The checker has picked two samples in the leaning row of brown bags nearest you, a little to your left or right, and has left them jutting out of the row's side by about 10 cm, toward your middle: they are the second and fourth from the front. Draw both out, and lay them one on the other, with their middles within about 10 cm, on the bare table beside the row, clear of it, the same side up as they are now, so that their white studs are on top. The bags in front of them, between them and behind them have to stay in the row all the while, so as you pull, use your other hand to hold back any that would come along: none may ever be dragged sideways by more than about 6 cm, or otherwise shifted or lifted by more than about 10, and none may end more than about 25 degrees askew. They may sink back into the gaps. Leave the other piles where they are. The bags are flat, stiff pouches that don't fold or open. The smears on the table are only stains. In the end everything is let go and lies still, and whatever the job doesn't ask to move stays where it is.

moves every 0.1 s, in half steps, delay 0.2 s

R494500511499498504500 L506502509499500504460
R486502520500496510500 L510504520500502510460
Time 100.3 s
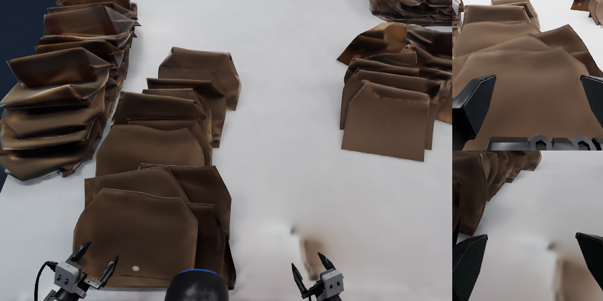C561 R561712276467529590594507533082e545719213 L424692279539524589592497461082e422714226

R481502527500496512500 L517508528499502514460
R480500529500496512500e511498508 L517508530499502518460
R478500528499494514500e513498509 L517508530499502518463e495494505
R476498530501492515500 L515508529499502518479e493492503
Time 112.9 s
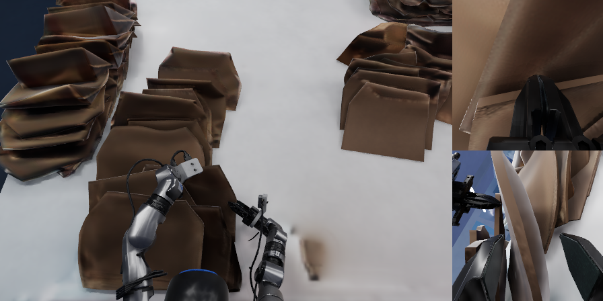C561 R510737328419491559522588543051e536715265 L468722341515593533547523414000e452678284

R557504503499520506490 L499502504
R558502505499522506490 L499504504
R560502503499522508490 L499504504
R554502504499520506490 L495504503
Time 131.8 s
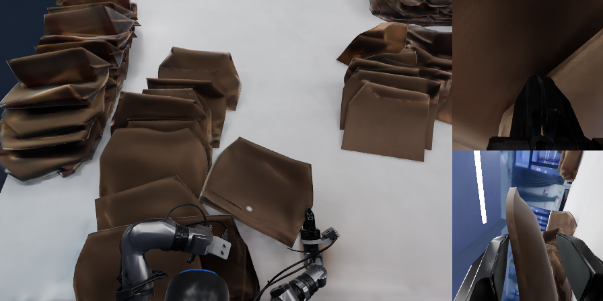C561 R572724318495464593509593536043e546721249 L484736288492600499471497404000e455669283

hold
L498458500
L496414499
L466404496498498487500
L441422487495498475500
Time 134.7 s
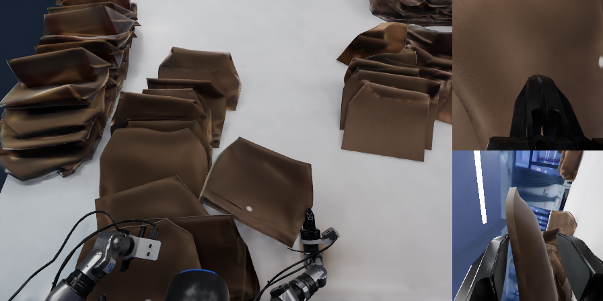C561 R572724318495464593509593536043e546721249 L447721282535594501485506401000e413674240

L482506486500504492500
L481506482500504492500
L475508479500502492500
L477506479500504492500
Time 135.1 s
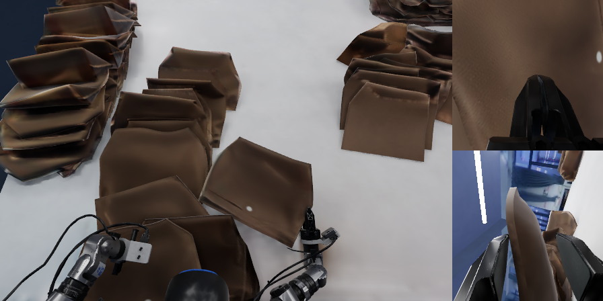C561 R572724318495464593509593536043e546721249 L442722280539592502486508401000e413676235

L477506479500504492500e504490480
L477506479500502490500e505486485
L480500486504502489500
L488492500508504489500
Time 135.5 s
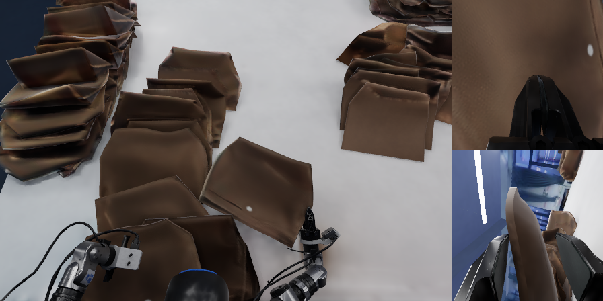C561 R572724318495464593509593536043e546721249 L437725275543590500487506401000e414677230

L488498490504504491500
L488506479501502492500
L487508473501502492500
L486502479506502491500
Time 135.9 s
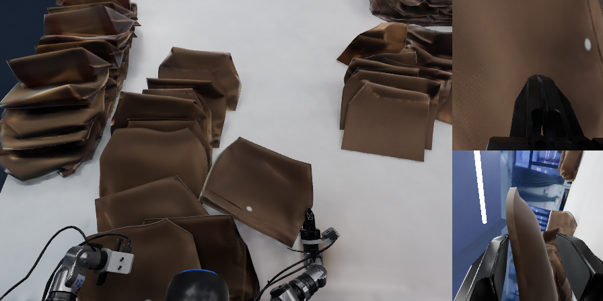C561 R572724318495464593509593536043e546721249 L433725274546589502487509401000e414675228

L489494492512504490500
L489494494514502490500
L489496492512502490500
L493494495510502492500
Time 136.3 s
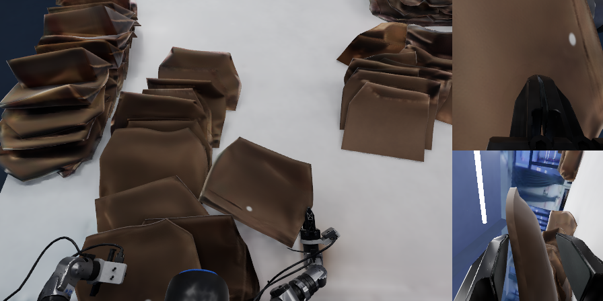C561 R572724318495464593509593536043e546721249 L430728268549587501488507401000e416670228

L497498493509502494500
L498506479507500495500
L497508475507500495500
L496506477509502496500
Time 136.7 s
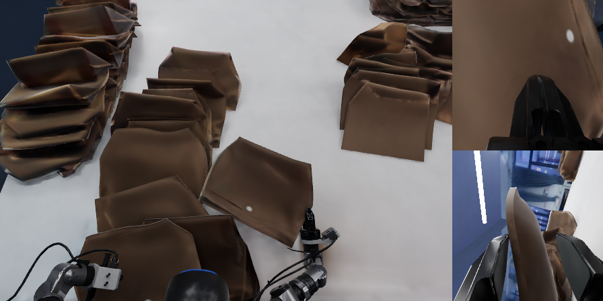C561 R572724318495464593509593536043e546721249 L428729265552586504489511401000e416667230

L497504481511502496500
L495508473509500498500
L494510466
L497506473
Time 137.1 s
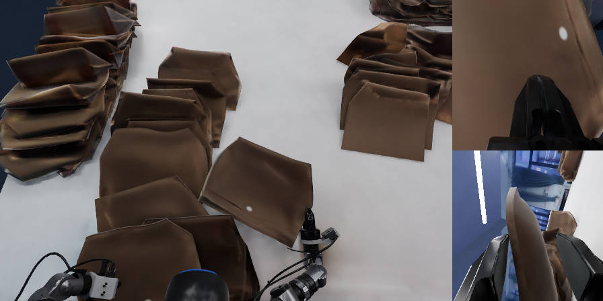C561 R572724318495464593509593536043e546721249 L426731261553585507489516402000e417664232

L501508474504498499500
L504510470
L506512467504498501500
L509512465504500503500
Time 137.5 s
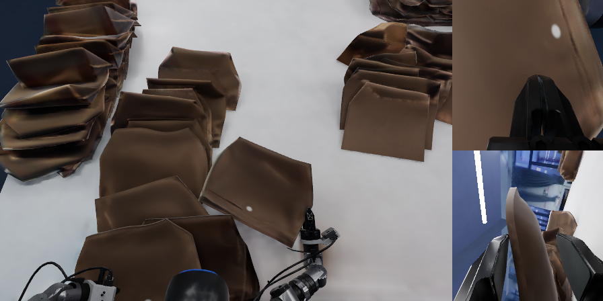C561 R572724318495464593509593536043e546721249 L426733257553584511490519402000e417663234

L510512467506500503500
L510514467506500503500
L508512467506498503500
L508508471
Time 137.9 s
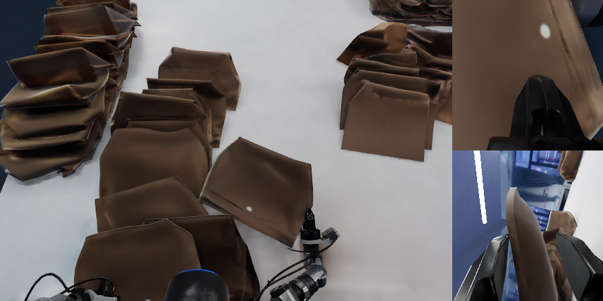C561 R572724318495464593509593536043e546721249 L426736252552584514490522403000e418662237

L510510469501498504500
L512512468501498504500
L513514464501498506500
L513514462501496506500
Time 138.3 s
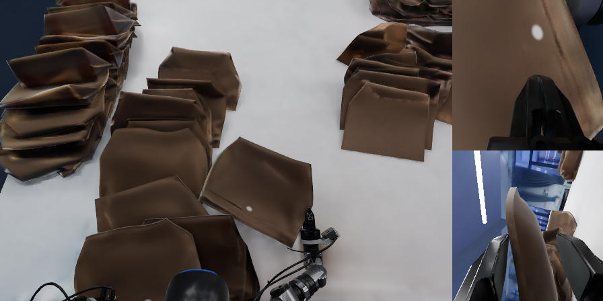C561 R572724318495464593509593536043e546721249 L427738249551584518490527404000e418662238

L514514460501496504500
L514514460501496504500
L512514458499496504500
L509512461495496503500
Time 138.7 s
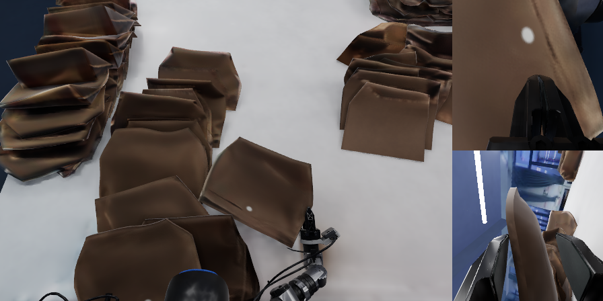C561 R572724318495464593509593536043e546721249 L429741245548585522488531406000e418662239

L509510461495496503500
L509508463496496501500
L509508461496494501500
L509508461494494501500
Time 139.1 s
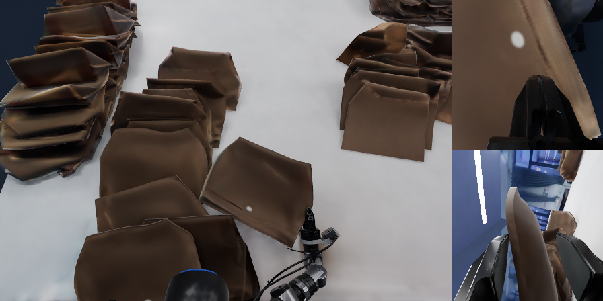C561 R572724318495464593509593536043e546721249 L431744242546585525488534407000e417664239

L509508463494494501500
L509506465492496500500
L507504465492496500500
L507502465492496500500
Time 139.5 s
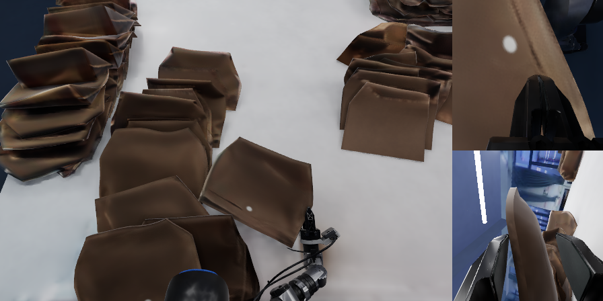C561 R572724318495464593509593536043e546721249 L432745239545585527488536408000e416665239

L506502467492496500500
L506502469492494500500
L506502469492494500500
L508502469492494500500
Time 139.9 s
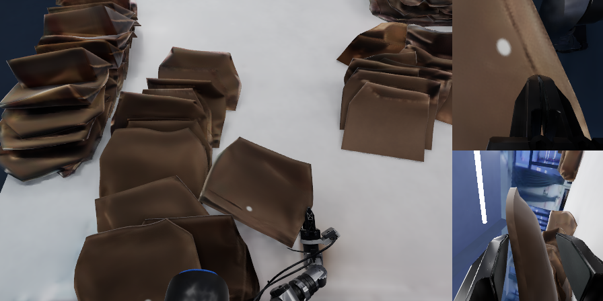C561 R572724318495464593509593536043e546721249 L433747238545585528487537408000e416667239

L506502469492496500500
L506500469492496499500
L506500467490496498500
L506500467490496500500
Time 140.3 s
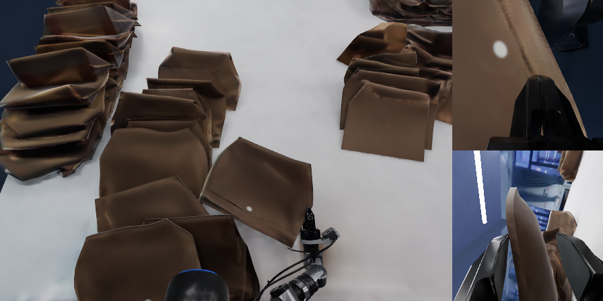C561 R572724318495464593509593536043e546721249 L434748237544585529487538409000e415668239

L504500468490494500500
L506500469492494500500
L506500469490494500500
L506500467490496500500
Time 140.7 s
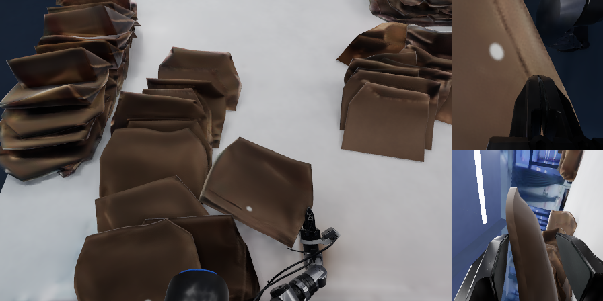C561 R572724318495464593509593536043e546721249 L435748236544585530487539409000e415669239

L506500469490496498500
L506498471490496498500
L503496472490496500500
L499496473490496500500
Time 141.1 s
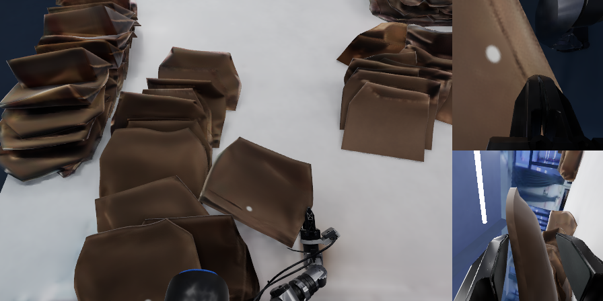C561 R572724318495464593509593536043e546721249 L435749235544585531487540409000e414670239

L501496474490494500500
L501496474488494500500
L502496480492496499500
L502496488494498499500
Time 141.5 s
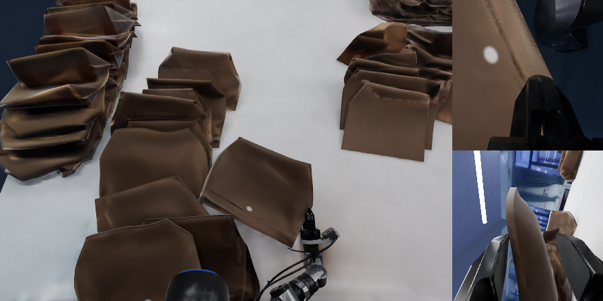C561 R572724318495464593509593536043e546721249 L435749233543585530488538408000e414670239

L499498494
hold
hold
hold
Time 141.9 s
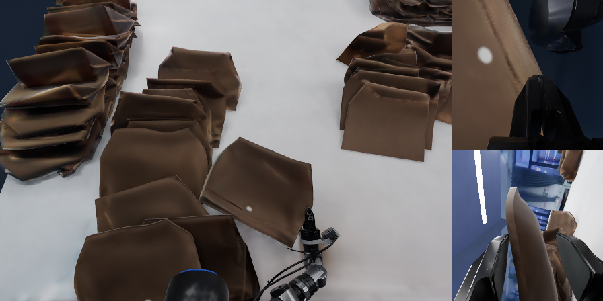C561 R572724318495464593509593536043e546721249 L435748232543586528489535407000e414670239

hold
L493508495
L486516489
L480522486
L476524485
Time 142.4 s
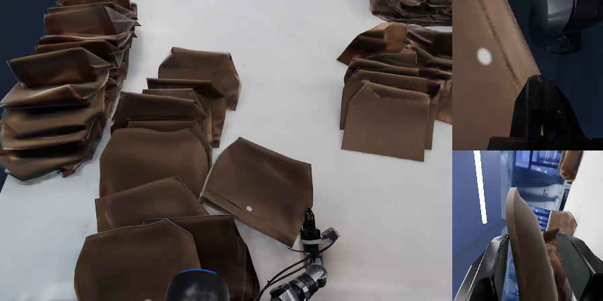C561 R572724318495464593509593536043e546721249 L435749231544586527489535407000e414671239

L476524485
L474524485
L474522485
L480526490
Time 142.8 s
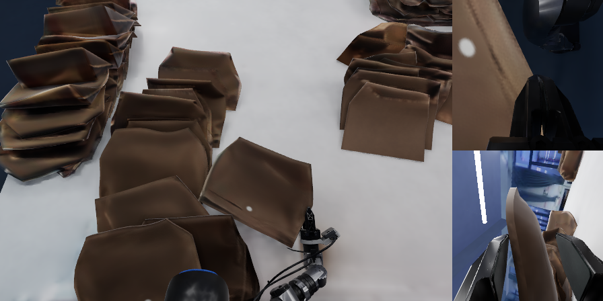C561 R572724318495464593509593536043e546721249 L432753229544585527489536407000e412676238

L485528495
L488532498
L488532500
L489534502
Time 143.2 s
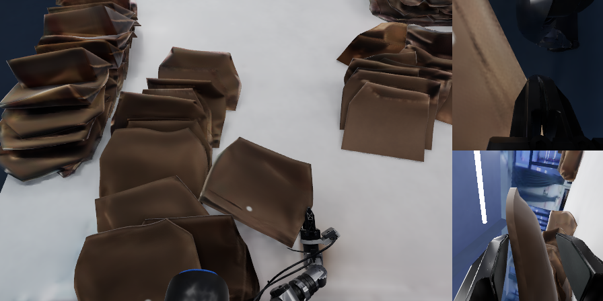C561 R572724318495464593509593536043e546721249 L430758227544586527489535407000e412682238

L487530502
L491516515
L491504527
L493496535
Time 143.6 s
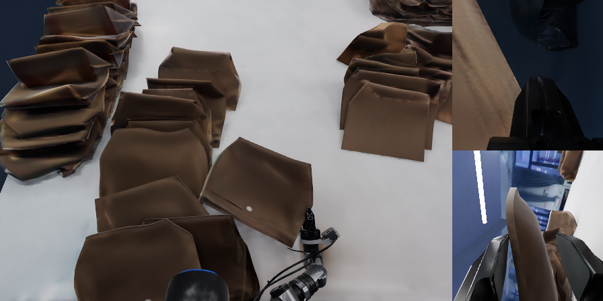C561 R572724318495464593509593536043e546721249 L428763227544586527489535407000e411686238

L494496531
L495492536
L497488536
L496486534
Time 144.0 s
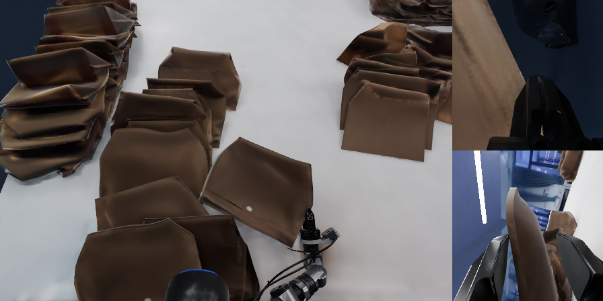C561 R572724318495464593509593536043e546721249 L427763230543587525488533406000e411685239

L498488532
L498490530
L498490530
L498490530506498499500
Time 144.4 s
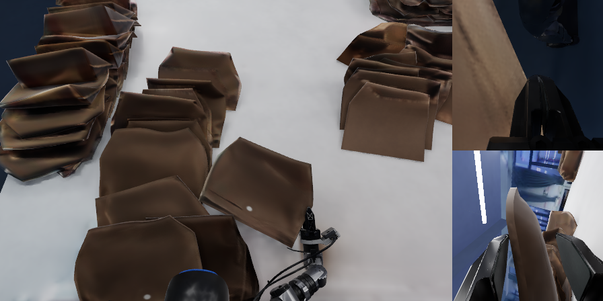C561 R572724318495464593509593536043e546721249 L426761234543587524488532406000e412682239

L498492530506498499500
L499492528506498499500
L497492528506498499500
L496494530508500500500
